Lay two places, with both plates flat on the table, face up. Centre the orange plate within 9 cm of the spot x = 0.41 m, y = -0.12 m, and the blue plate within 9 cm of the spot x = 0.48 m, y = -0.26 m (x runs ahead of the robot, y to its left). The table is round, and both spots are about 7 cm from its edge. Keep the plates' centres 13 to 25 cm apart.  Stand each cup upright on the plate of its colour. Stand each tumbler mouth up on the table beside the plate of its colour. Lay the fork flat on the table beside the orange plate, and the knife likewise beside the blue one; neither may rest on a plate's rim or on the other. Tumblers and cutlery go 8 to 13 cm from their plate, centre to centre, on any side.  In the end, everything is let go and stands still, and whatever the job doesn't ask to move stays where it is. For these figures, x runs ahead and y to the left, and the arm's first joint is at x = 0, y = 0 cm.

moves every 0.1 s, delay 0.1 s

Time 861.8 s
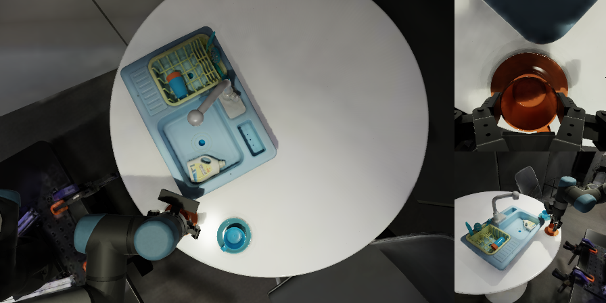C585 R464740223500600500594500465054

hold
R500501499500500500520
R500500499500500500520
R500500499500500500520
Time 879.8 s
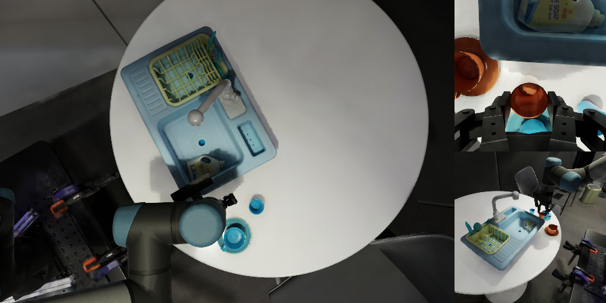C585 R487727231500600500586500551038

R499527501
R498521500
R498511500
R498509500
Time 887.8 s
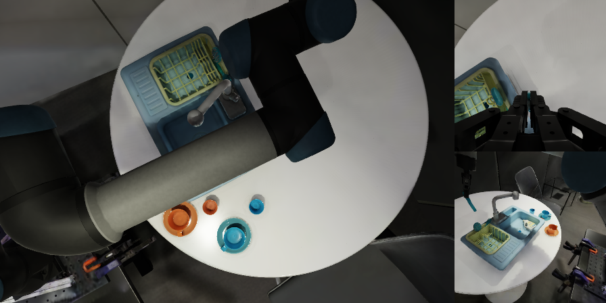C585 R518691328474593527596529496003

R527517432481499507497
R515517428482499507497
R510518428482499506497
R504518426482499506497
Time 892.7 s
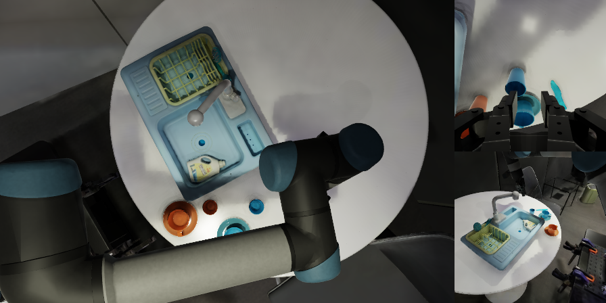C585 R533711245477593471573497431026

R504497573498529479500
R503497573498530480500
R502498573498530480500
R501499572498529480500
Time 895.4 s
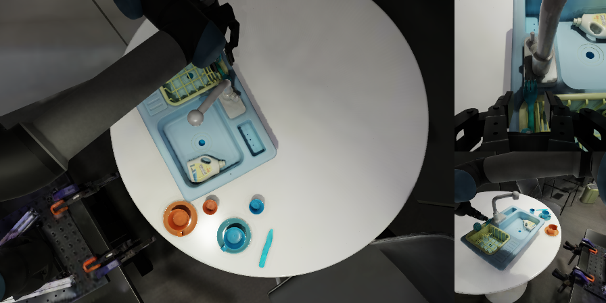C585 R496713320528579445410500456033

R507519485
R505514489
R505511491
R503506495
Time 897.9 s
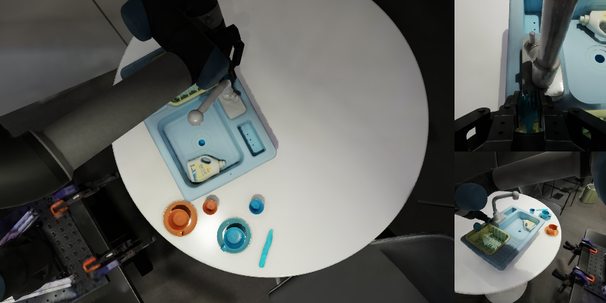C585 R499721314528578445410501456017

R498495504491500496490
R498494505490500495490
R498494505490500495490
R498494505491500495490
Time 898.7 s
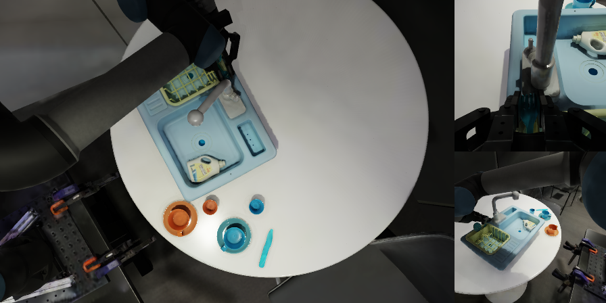C585 R497718316533566432410501456017

hold
R501494500495500498490
R501488500490500495490
R501478500485500493490
R500473500484500492490
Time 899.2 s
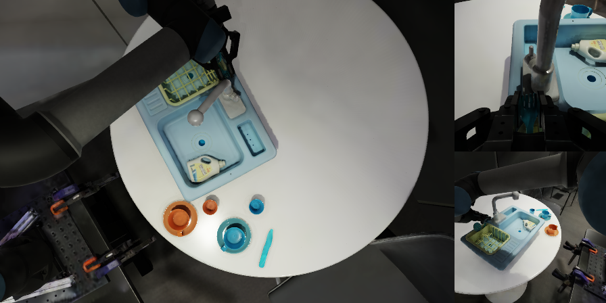C585 R498715315535559427410500456017

R501461500486500493490
R501454500488500494490
R484452491498503497490
R468457481506507498490
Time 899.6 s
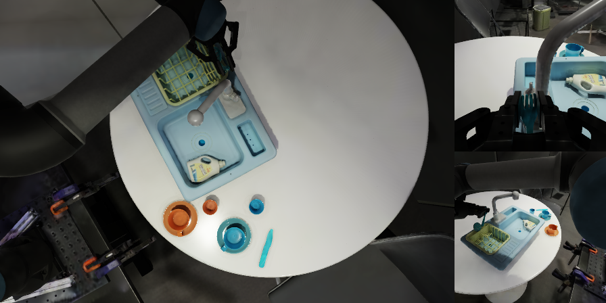C585 R497701315539543419410500457017

R449474467515511500490
R443487461519513500490
R440500454522515500490
R443502451523516500490
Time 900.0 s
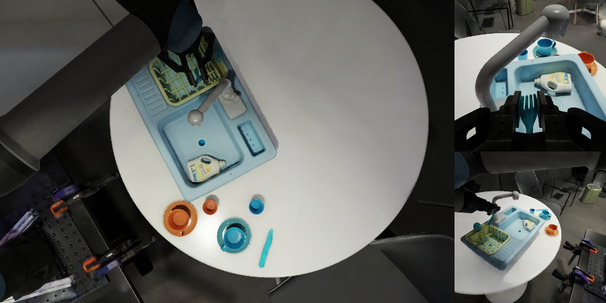C585 R480693304529557423405506469017

R449506447523516500490
R452510444523515500490
R458516441523516500490
R462520440523516500490
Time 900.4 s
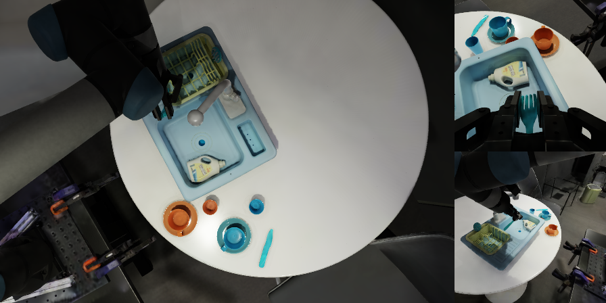C585 R461696285515577438401512491017

R469525439523516501490
R473527437522515500490
R480531437521514501490
R483534437521514500490
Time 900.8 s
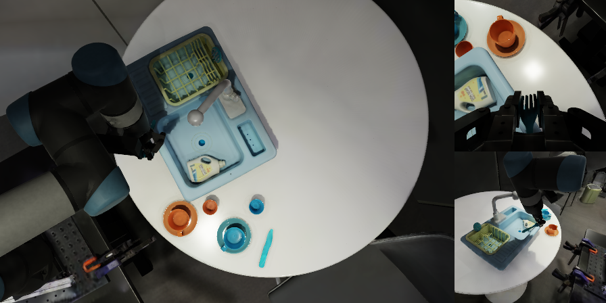C585 R450706263504591460401510514017

R487537439521514500490
R488538440520514500490
R491543451516511500490
R493548462512508500490
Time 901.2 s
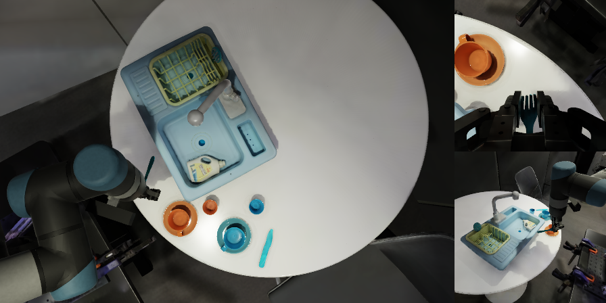C585 R445720241498599484406504533017

R495553479507505500490
R497554488504503500490
R499544496
R499533498
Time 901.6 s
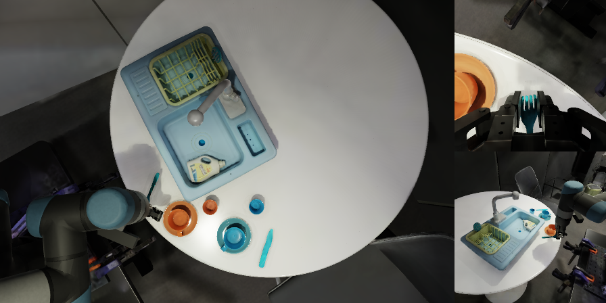C585 R443738233498600493408501539017

R499520500
R499516500
R499509500
R499506500
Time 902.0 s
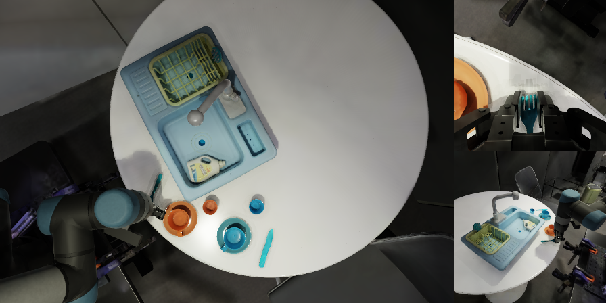C585 R443746233498600493408501539017

R499502500
R499502499
R499501499500500500515
R499500500500500500515
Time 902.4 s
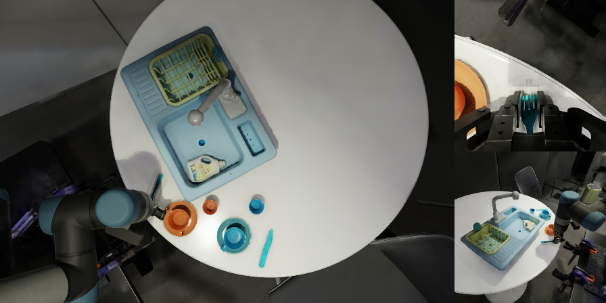C585 R443747233498600493408501539017

R499500500500500501515
R499500500500500501507
hold
hold
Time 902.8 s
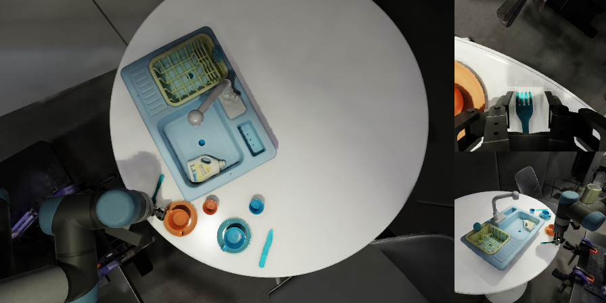C585 R443747233497600493408500539031

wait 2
R500489500
R500479500
R497462498
R494453496
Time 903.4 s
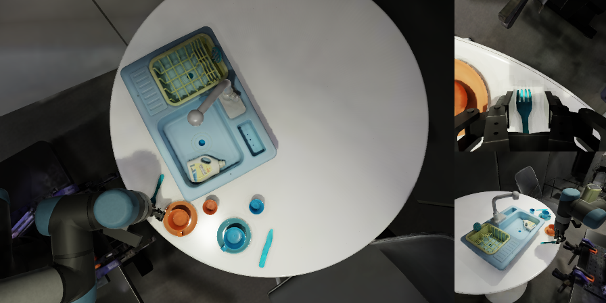C585 R443742233497600493408499539032

R488444493
R484442491
R478444488
R475448486
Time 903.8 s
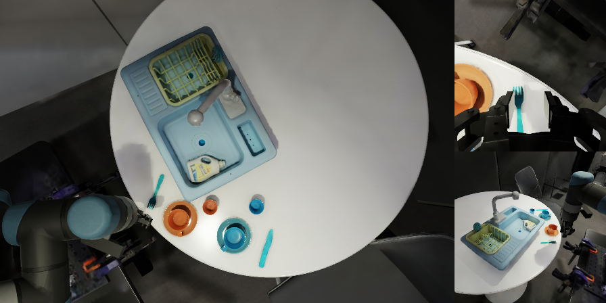C585 R438723230496600493408499539032

R478462487
R483472490
R492486495
R497493497
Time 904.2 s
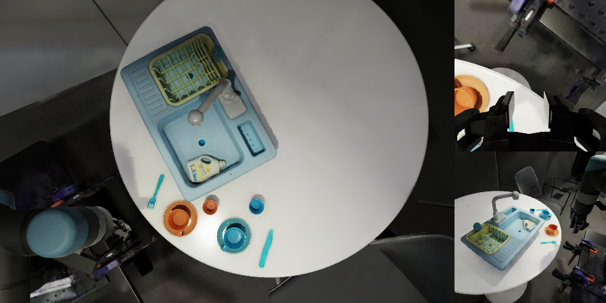C585 R430711226497600493408499539032

R501499499
hold
hold
hold
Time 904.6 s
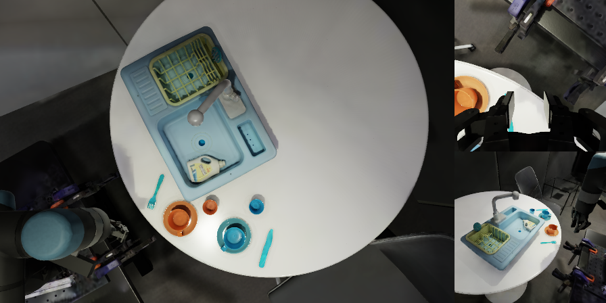C585 R430710226497600493408500539032

hold
hold
hold
hold
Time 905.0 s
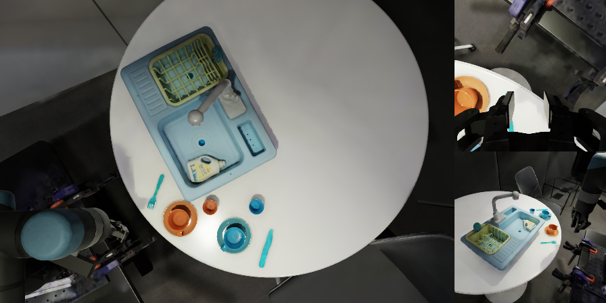C585 R430710226497600493408500539032

hold
hold
hold
hold
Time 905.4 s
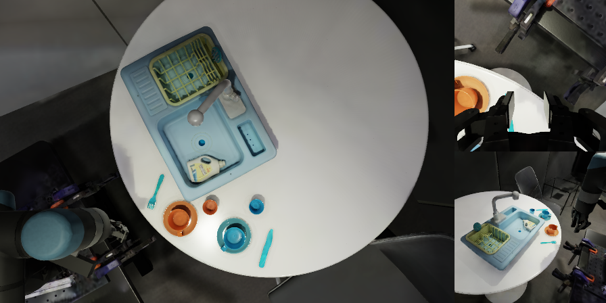C585 R430710226497600493408500539032

done
